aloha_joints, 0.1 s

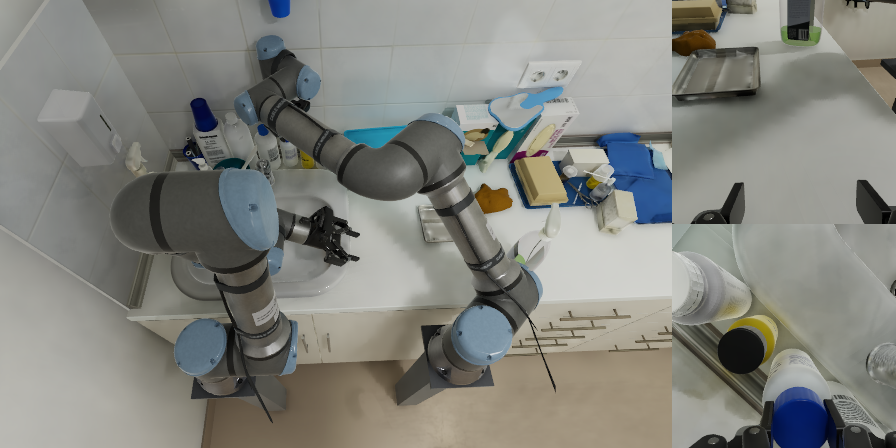R joints -47 -139 -45 -86 90 178, 682 149 147, -1 -1 -100, -70 71 0, 37. L joints -90 -104 -148 -28 30 100, 303 -61 62, -8 -87 -49, -100 9 0, 78. Camera -195 12 1015, 52 -1 -85, -4 -100 -1
[-1.570, -1.808, -2.579, -0.489, 0.517, 1.752, 0.89, -0.819, -2.428, -0.787, -1.507, 1.568, 3.106, 0.42]

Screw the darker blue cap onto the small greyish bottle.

[-1.570, -1.808, -2.579, -0.489, 0.517, 1.752, 0.89, -0.818, -2.421, -0.811, -1.485, 1.568, 3.106, 0.00]
